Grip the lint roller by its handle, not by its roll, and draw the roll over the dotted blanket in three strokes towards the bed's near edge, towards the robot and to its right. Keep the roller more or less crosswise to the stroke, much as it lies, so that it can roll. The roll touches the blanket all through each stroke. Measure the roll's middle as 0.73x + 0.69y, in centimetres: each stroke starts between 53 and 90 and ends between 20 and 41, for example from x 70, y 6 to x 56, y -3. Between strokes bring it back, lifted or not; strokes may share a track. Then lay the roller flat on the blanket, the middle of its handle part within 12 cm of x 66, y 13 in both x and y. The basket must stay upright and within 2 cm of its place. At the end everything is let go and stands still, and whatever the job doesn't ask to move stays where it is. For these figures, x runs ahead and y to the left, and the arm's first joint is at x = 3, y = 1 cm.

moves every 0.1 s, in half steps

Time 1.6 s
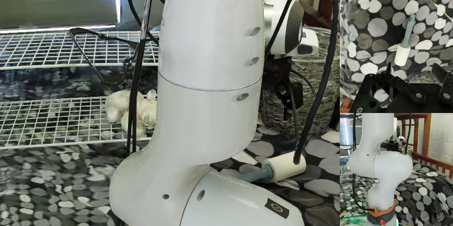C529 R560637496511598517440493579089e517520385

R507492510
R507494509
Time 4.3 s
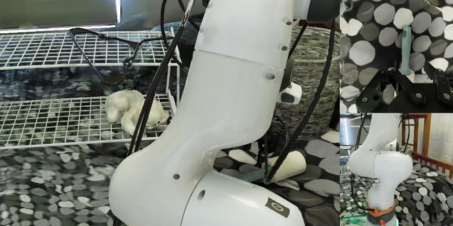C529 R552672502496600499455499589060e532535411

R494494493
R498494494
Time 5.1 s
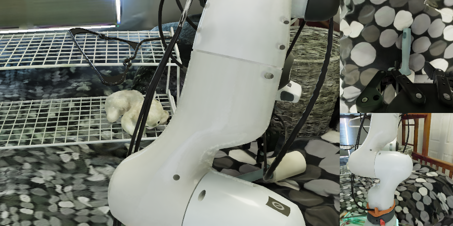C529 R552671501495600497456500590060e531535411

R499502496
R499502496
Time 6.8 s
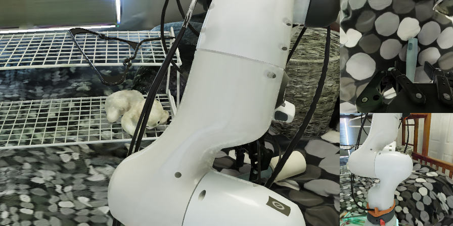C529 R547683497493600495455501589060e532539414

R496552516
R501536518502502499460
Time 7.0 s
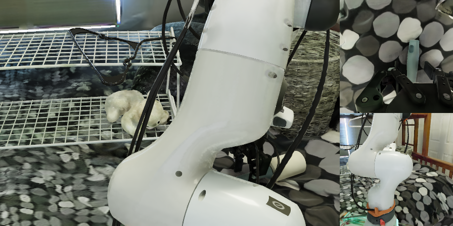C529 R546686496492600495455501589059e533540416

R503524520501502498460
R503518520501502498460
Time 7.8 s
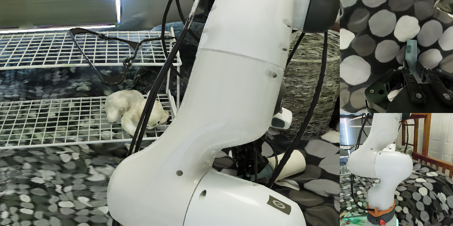C529 R546687498493600496455501589024e533541417

R506512507
R505512503
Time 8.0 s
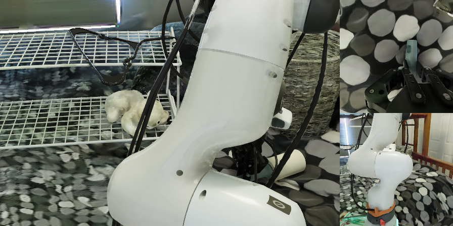C529 R546688498492600496455500589024e533542417

R505510503
R505510503
R504510501
R504510501
R504510501
R504510501
R504510501
R504510501
R504508501
R504508501
R504508501
R504508501
R504508501
R504510501
R504510501
R505484503
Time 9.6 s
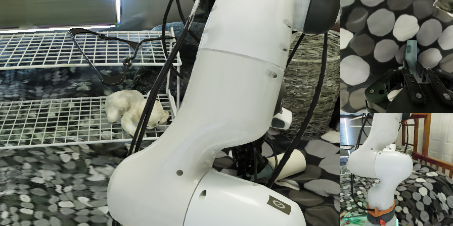C529 R546688499492600496455500590023e533542418

R505460505
R512430513499512502490
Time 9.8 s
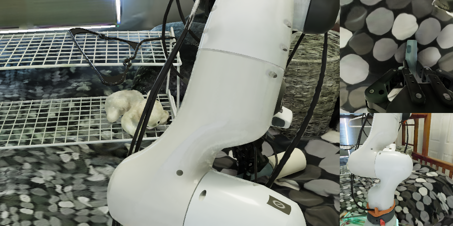C529 R547687500493600497456500590023e533542418

R518404520497524505490
R526404528496532507490
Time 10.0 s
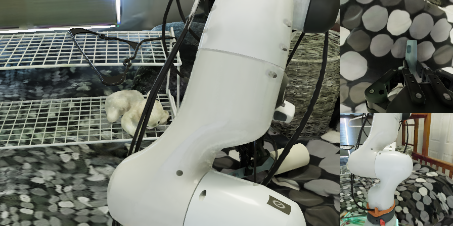C529 R548684502492600498459499591023e533541417

R532412533494536510490
R531444531494532510490
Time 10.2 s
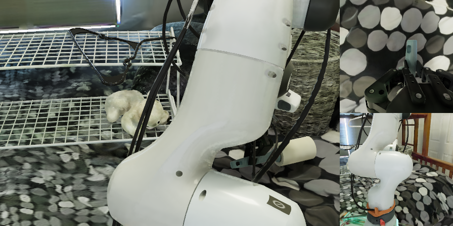C529 R552677507491600499470499595023e533541416

R529470529493526510490
R519492522494520510490
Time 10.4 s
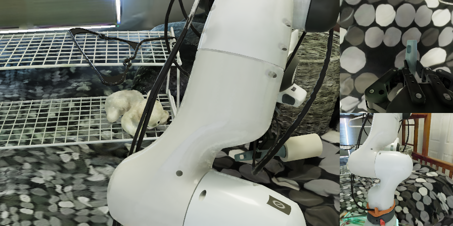C529 R555676509490599499476499597023e534542417

R511502518494514510490
R502502508494508508490
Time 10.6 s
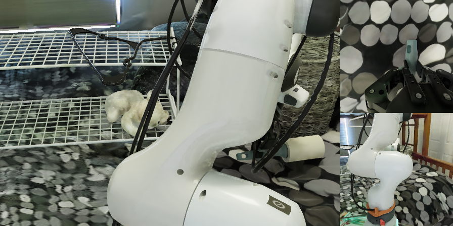C529 R556677511489599499479499598023e535544419

R498494501494504508490
R496484495496504507490
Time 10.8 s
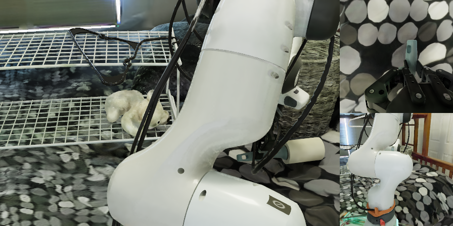C529 R556678512489599499479499598023e535545420

R493480491495502505490
R493478490495502505490
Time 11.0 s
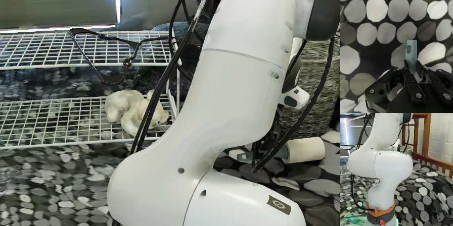C529 R556678513488599498480499598023e535545420

R492478488495502505490
R493480490497502505490
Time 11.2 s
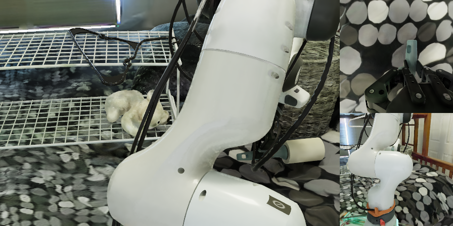C529 R556678512488599497480500598023e535545420

R495482491
R495486491
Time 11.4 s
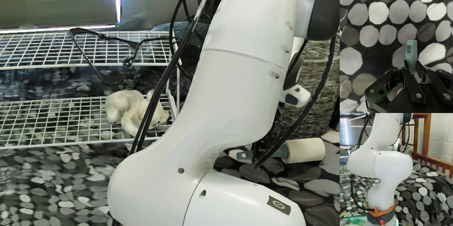C529 R556677512487599497481501598023e535545420

R496490493
R496494493
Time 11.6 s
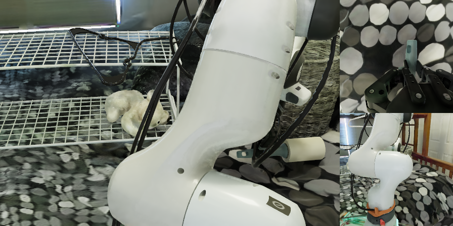C529 R556676512486599497481500598023e535544419

R496498493
R496502493
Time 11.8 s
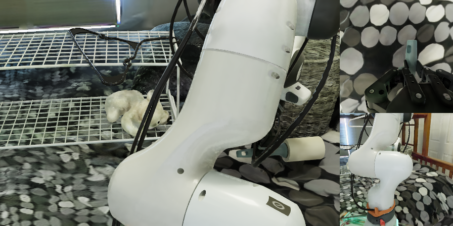C529 R556676512486599497481500598023e535544419

R498502494
hold
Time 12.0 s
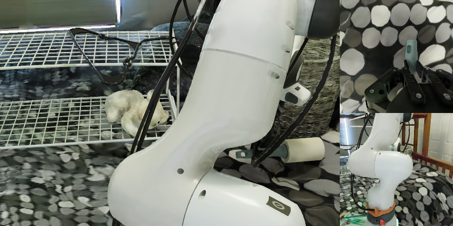C529 R555676511486599496481501598023e535544419

hold
hold
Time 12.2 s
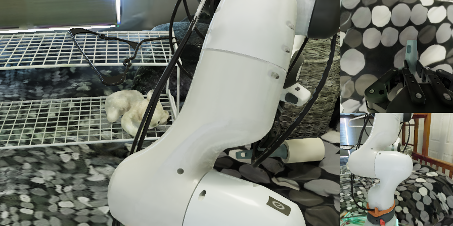C529 R555676511486599496481501598023e535544419

R503500503
R501502504
R501502504
R501502504
R501502504
R501502504
hold
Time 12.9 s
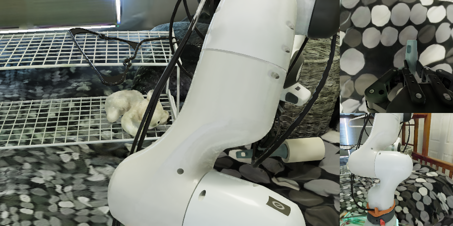C529 R555676511486599497481501598023e535544418

hold
hold
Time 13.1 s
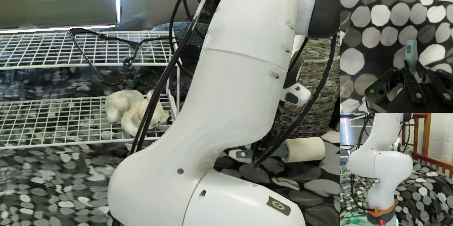C529 R555676511486599497480500598023e535544418

hold
R498508501500500506490
R496516501497500513490
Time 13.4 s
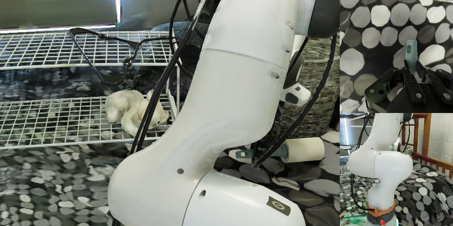C529 R555676511486599497480500598023e535544418

R500518492497500513490
R503518482495500512490
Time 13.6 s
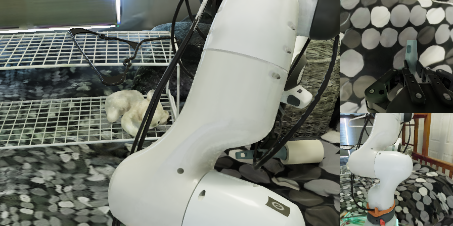C529 R555676511483598498481499598023e536544418

R509518458494500510490
R513518434494500510490
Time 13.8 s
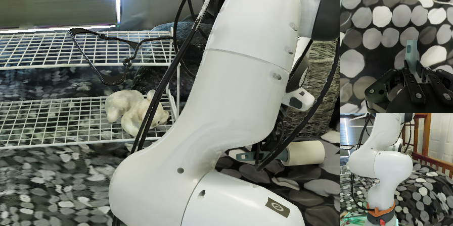C529 R556677509481598498480499598023e537544418

R518514401493500510490
R524504379494500510490
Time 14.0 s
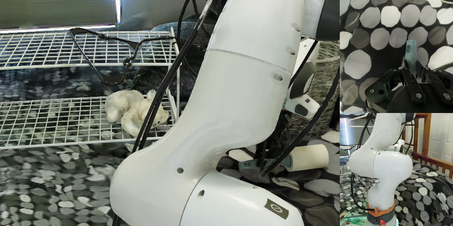C529 R557679504479598496480499598023e538543417

R526492362496500509490
R523482352496500509490
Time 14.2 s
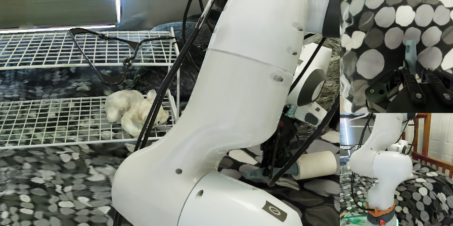C529 R560680493475597495480500598022e540540412

R521482351496500509490
R516482356498500509490
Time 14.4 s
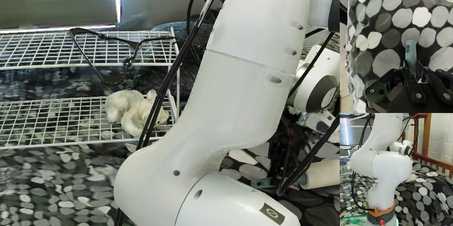C529 R562679482473596494480501598022e540536407

R512488372498500509490
R510492389498500509490
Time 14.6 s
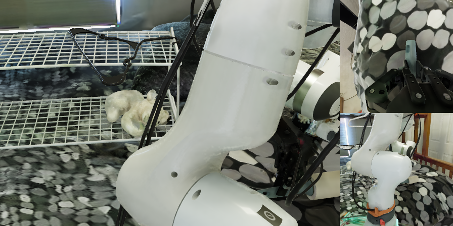C529 R564679473470595494480500598022e540534403

R504494418500500506490
R500498442
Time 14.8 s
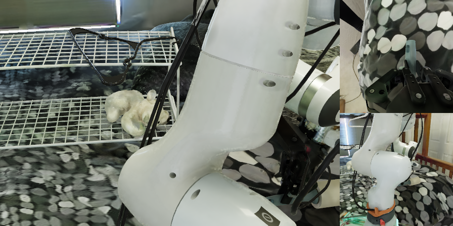C529 R565679466468595493480500598022e539532400

R493484496
R485472542
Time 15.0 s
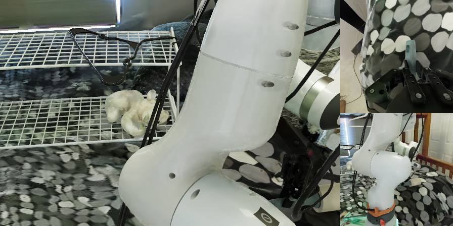C529 R565678465468595494480500598022e539531399

R472472616501500502490
R462474675
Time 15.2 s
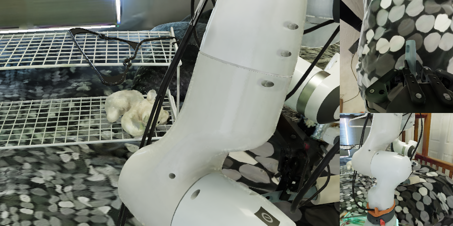C529 R563676471469595495479498598022e539532401

R453494717495502505490
R450522738492502508490
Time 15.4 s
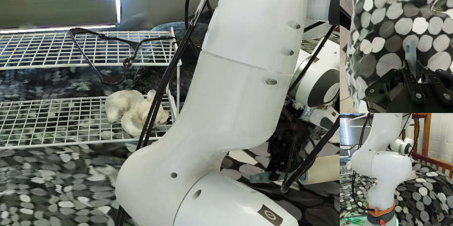C529 R559673487468595497479496598022e538535406

R465536701490502509490
R483540661488504508490
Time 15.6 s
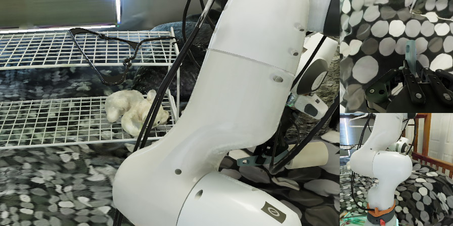C529 R554674502466594497479495598022e540541413

R505538586487504506490
R521528531487502506490
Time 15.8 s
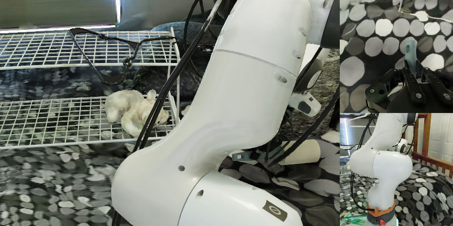C529 R553676509464593497480495598022e541547418

R528522475487502504490
R531516441488502503490
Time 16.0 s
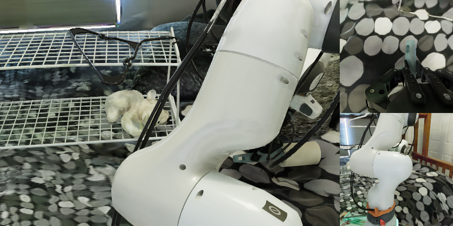C529 R553678508462593496480496598022e543548419

R536510407489500505490
R538506377490500507490
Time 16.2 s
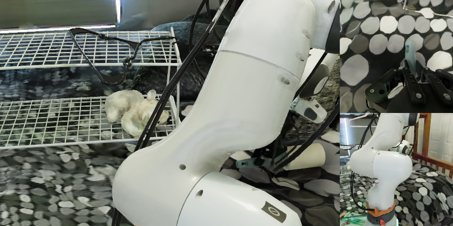C529 R556679503461592495480498598022e544547417

R538494354492500508490
R531484344493500510490
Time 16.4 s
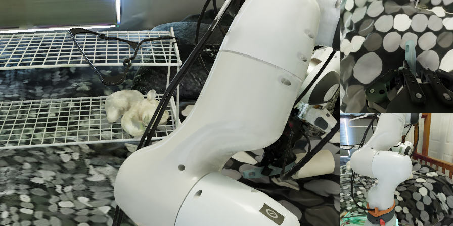C529 R558680497460591493480498598022e545546415

R525480344493500510490
R519482347494500510490
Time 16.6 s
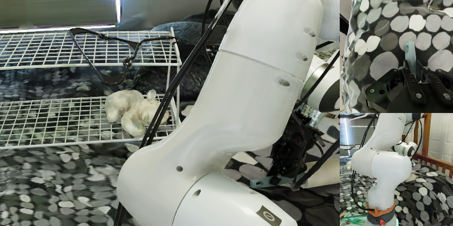C529 R562679483457590493480499598022e546541409

R514486363494500510490
R508488379495500512490
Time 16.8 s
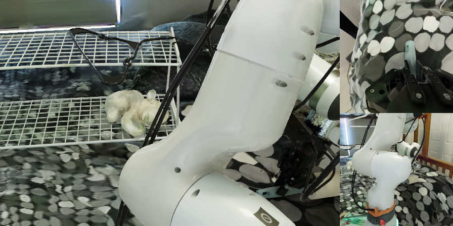C529 R564679474455589492480499598021e546538405

R502490410494500510490
R498494434494500508490
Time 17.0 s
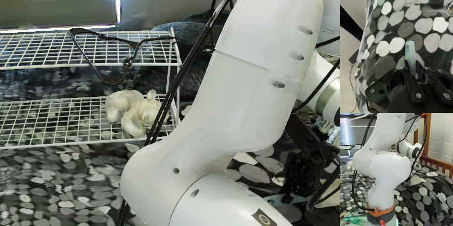C529 R565679468454589492481499598021e546537403

R486480487495498505490
R478468533495498505490
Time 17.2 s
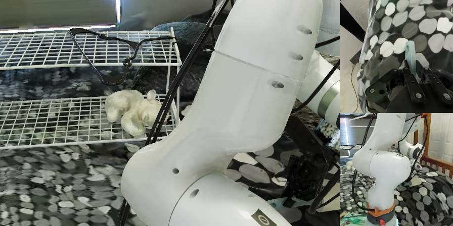C529 R566679465454588492481499598021e546536402

R464466608497498505490
R458470670495500505490
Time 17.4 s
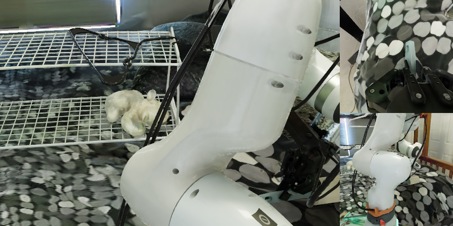C529 R563676472453588492480498598021e545537404

R452492715493502506490
R451520734492502508490
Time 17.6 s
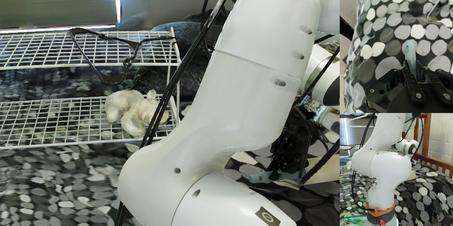C529 R559673487453588493479496598021e545540409

R464534699490502509490
R480538657488504510490
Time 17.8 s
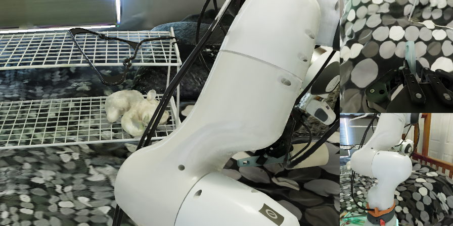C529 R555673499452588493479496598021e545545415

R503534584488504510490
R517526531488504508490
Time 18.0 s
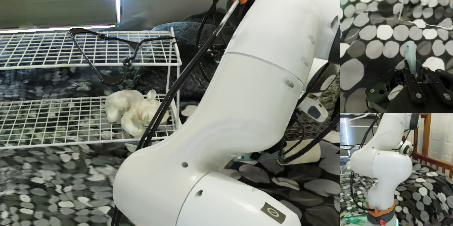C529 R552676508450586493479495598021e546552420

R527520476488502508490
R528514442487502506490
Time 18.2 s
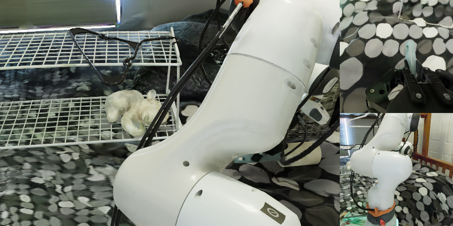C529 R553678509448585493480496598021e548555421

R532508408490502507490
R533506381490500509490
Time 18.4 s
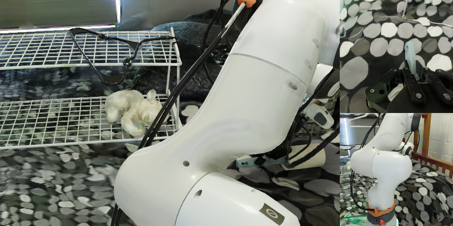C529 R556679504447584491480497598021e549554419

R535496357491500511490
R532486346491502511490
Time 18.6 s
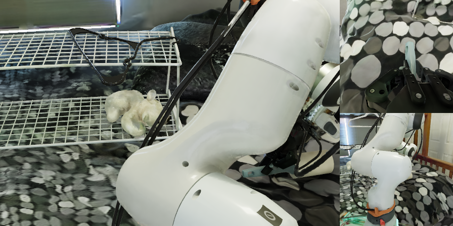C529 R559680495445583491480498598021e551552416

R525482345493502510490
R519480347493500510490
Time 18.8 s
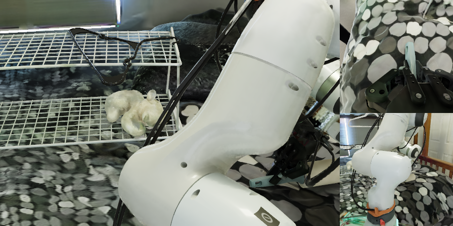C529 R561679487443582490480498598021e552549413

R512484364493500512490
R508486379493500512490
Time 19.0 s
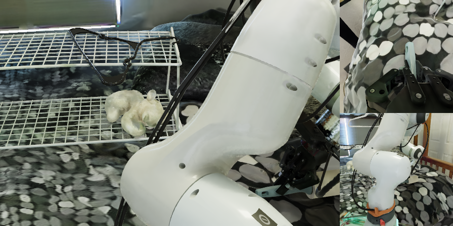C529 R564679477442580490481498598021e552546409

R502486410493500510490
R496490433494498508490
